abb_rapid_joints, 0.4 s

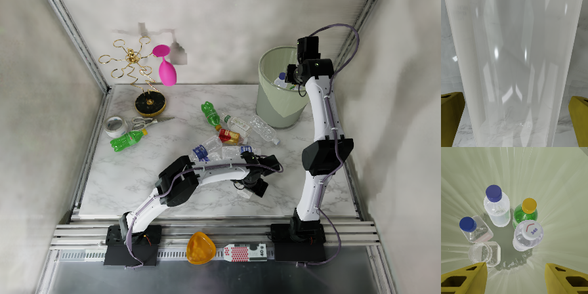R joints 4 116 132 -65 12 9, 518 -313 304, 65 -17 -74, -20 -98 5, 43. L joints -68 133 108 -58 -5 -37, 187 -132 26, 12 -7 -99, -51 -86 0, 85. Camera -166 -6 965, 50 -1 -87, -1 -100 1
T_ROB_R: MoveAbsJ [4.5,116.2,131.9,-64.7,11.9,8.5], vmax, fine, tool0;
T_ROB_R: g_MoveTo 42.8;
T_ROB_L: MoveAbsJ [-67.8,133.3,108.0,-58.2,-5.3,-37.5], vmax, fine, tool0;
T_ROB_L: g_MoveTo 84.8;

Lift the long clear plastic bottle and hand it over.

T_ROB_R: MoveAbsJ [4.6,107.7,125.5,-61.3,5.7,4.2], vmax, fine, tool0;
T_ROB_R: g_MoveTo 43.0;
T_ROB_L: MoveAbsJ [-67.7,133.2,107.7,-57.9,-5.2,-37.4], vmax, fine, tool0;
T_ROB_L: g_MoveTo 85.5;
